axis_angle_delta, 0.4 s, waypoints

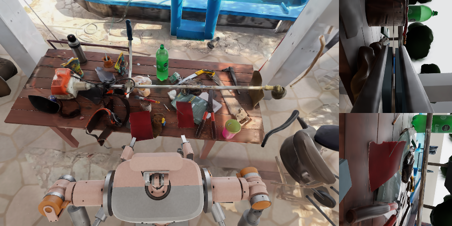R 359 -150 120, 93 16 -32, 32 5 95, 71. L 398 175 68, 95 -30 3, -4 -2 100, 1. Camera -133 -19 1316, 51 -4 -86, -3 -100 2

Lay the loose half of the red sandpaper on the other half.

right position: 0.0 0.0 0.0; gripper: 6.9
left position: -0.8 -6.5 5.0; rotation: -0.14 0.00 0.99 11.8; gripper: 0.0
